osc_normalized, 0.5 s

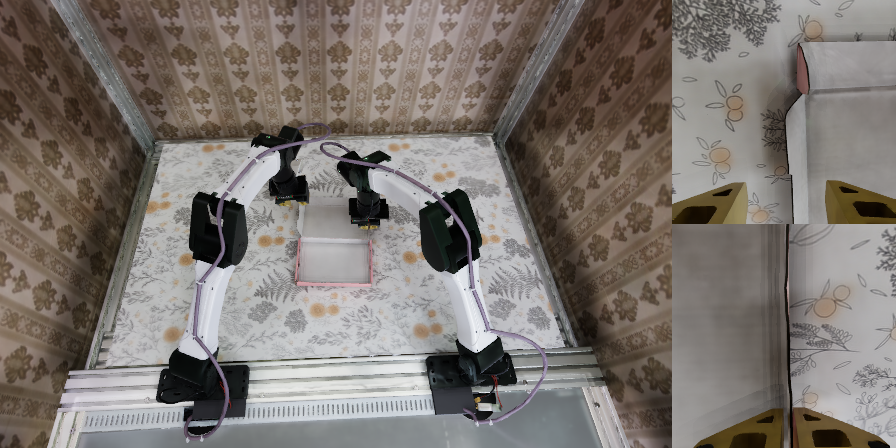R 383 -101 48, 0 -9 -100, -5 -99 9, 2. L 458 100 62, 6 -17 -98, -6 -98 17, 30. Camera -146 25 935, 52 -3 -86, -5 -100 1

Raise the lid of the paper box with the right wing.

[0.000, 0.000, 0.000, 0.000, 0.000, 0.000, 1.00, -0.012, -0.015, -0.126, -0.019, 0.006, -0.007, 0.35]
